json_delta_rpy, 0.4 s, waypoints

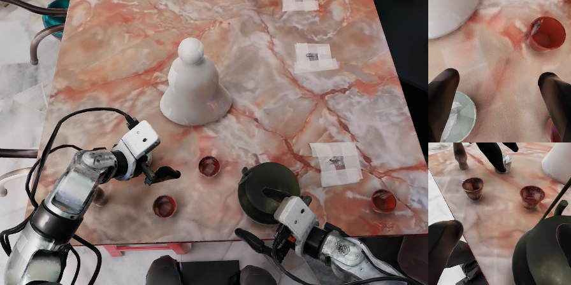R 209 -89 453, 55 74 -39, 80 -60 -1, 75. L 340 89 407, 38 -55 -74, -82 -57 1, 73. Camera 76 -11 1059, 41 -1 -91, -3 -100 0

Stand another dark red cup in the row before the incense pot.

{"right": {"position": {"x": 3.4, "y": -101.3, "z": 5.5}, "rotation": {"roll": -1.9, "pitch": 0.1, "yaw": -7.7}, "grip": 1.00}, "left": {"position": {"x": -12.6, "y": -69.0, "z": -7.2}, "rotation": {"roll": 1.0, "pitch": 1.3, "yaw": -12.5}, "grip": 1.00}}
